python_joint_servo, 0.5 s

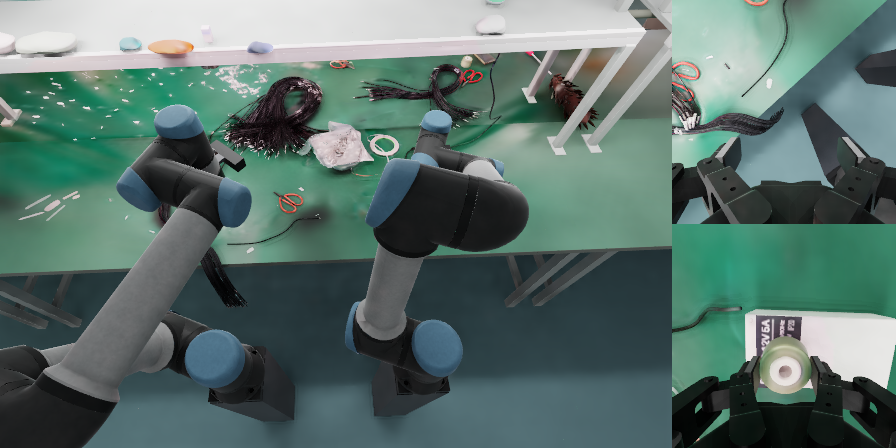R joints -201 -76 113 -126 -90 69, 531 -311 113, 0 0 -100, -100 0 0, 43. L joints -204 -117 116 -90 -91 18, 330 243 320, 1 -2 -100, -67 -74 1, 85. Camera -182 -23 1049, 53 -1 -85, -4 -100 -1
right.servo_j([-3.507, -1.328, 1.965, -2.206, -1.569, 1.203])
right.gripper.move(0.043)
left.servo_j([-3.564, -2.038, 2.022, -1.565, -1.586, 0.309])
left.gripper.move(0.085)

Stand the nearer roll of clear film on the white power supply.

right.servo_j([-3.507, -1.319, 1.969, -2.216, -1.568, 1.204])
right.gripper.move(0.003)
